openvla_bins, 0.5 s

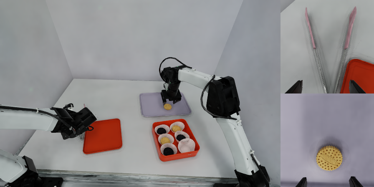R 176 56 859, -1 65 76, 99 -9 10, 60. L -325 167 697, -37 15 92, 87 -30 40, 66. Camera 655, 1 -76 -64

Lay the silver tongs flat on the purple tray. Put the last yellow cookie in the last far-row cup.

129 126 137 128 128 128 160 128 128 128 128 128 128 171
